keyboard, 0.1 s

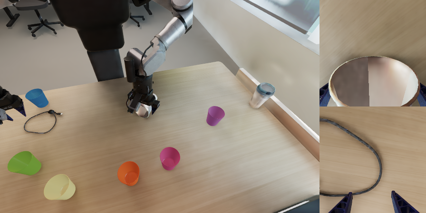R -632 568 396, 0 100 0, -86 0 -50, 49. L -69 615 485, -5 99 -10, -92 0 40, 98. Camera 645, 2 77 64, 100 -2 0

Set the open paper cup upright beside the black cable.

R> x5
